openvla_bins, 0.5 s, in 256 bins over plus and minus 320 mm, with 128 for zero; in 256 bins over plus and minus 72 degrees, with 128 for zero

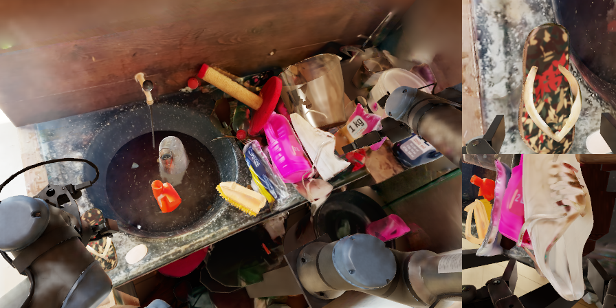R 351 -14 838, -77 42 49, 51 -6 86, 70. L -336 210 663, -13 38 92, 91 -33 26, 88. Camera 794, 20 -47 -86

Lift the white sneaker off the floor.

124 132 135 129 128 128 255 128 128 128 128 128 128 255
